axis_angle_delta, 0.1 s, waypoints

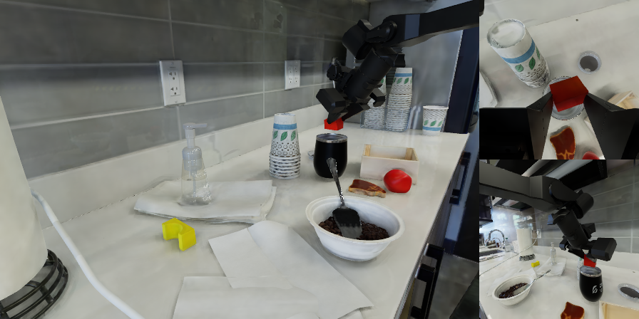R 482 -108 164, 60 -8 -80, -14 -99 0, 37. Camera 59 535 302, 76 -58 -31, -61 -79 -3

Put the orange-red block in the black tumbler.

position: 0.0 0.2 0.0; rotation: -0.82 0.00 0.57 0.5; gripper: 3.2
